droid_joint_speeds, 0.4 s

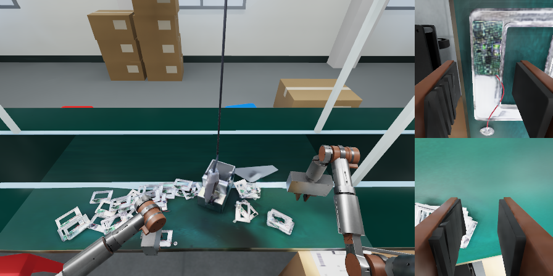R joints -72 86 111 -93 -5 107 0, 618 -398 128, 7 -8 -99, -18 -98 6, 23. L joints -95 -99 127 -89 3 97 -140, 476 199 23, -1 1 -100, 100 0 -1, 37. Torso joints 581. Base. Camera 153 1 865, 75 0 -66, 0 -100 0

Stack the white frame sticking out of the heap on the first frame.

[0.00, 0.00, 0.00, 0.00, 0.00, 0.00, 0.00, 0.68, -0.05, 0.08, 0.11, -0.15, -0.11, 0.14, -0.12, 0.48, 0.000, 0.000, 0.000, 0.000]
